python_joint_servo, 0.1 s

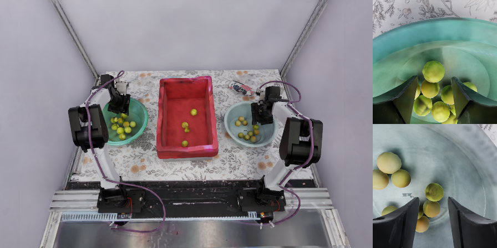R joints -7 101 64 -30 -3 -7, 364 -345 60, 41 1 -91, 1 -100 0, 44. L joints 8 118 87 -38 8 18, 440 356 55, 38 -9 -92, -19 -98 1, 50. Camera -167 17 956, 50 0 -86, -1 -100 -1
right.servo_j([-0.127, 1.755, 1.110, -0.518, -0.061, -0.123])
right.gripper.move(0.044)
left.servo_j([0.139, 2.058, 1.517, -0.662, 0.139, 0.308])
left.gripper.move(0.050)

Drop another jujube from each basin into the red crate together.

right.servo_j([-0.129, 1.770, 1.082, -0.473, -0.061, -0.127])
left.servo_j([0.142, 2.068, 1.486, -0.612, 0.142, 0.313])
left.gripper.move(0.051)
